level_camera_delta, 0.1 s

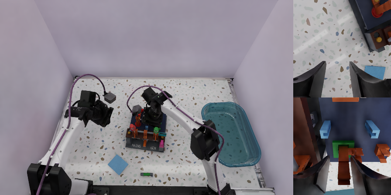R 42 895 439, -23 97 3, 14 0 99, 38. L -217 818 426, 32 82 48, 84 0 -55, 44. Camera 996, -1 83 56, 100 1 0

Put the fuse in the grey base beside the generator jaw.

R509489499500501499501 L500500500500500500501
